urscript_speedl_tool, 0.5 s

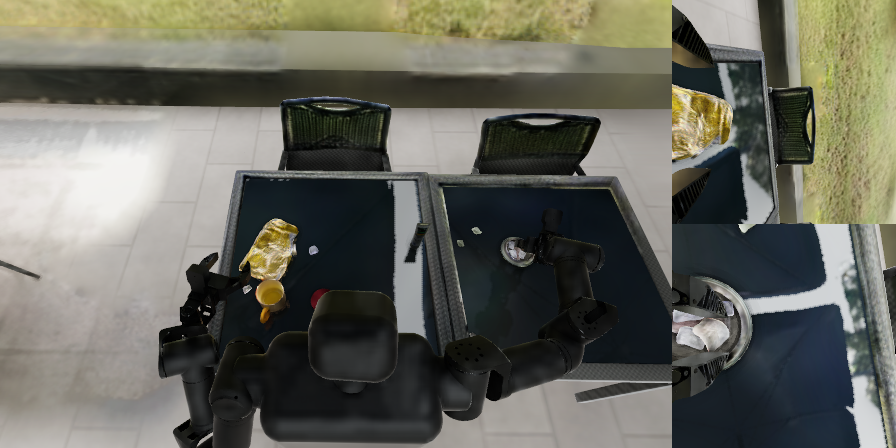R 678 1179 623, 13 85 51, 97 1 -26, 37. L -300 994 489, 27 30 91, 96 -2 -28, 94. Camera 1223, 0 86 52, 100 0 0

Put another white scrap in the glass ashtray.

speedl(in_tool([-0.007, 0.004, 0.021, -0.01, 0.02, 0.00]), a=5) # right
rq_move(126) # right
speedl(in_tool([0.000, 0.000, 0.000, 0.00, 0.00, 0.00]), a=5) # left
rq_move(0) # left
